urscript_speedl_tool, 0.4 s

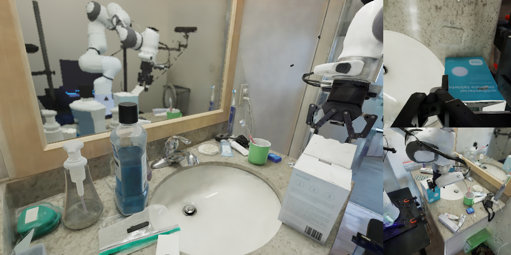R 379 188 454, -14 98 -14, 70 0 -71, 66. Camera 366, 2 34 94, 100 -6 0

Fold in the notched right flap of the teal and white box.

speedl(in_tool([-0.115, 0.001, 0.040, -0.01, 0.00, 0.00]), a=5)
rq_move(65)
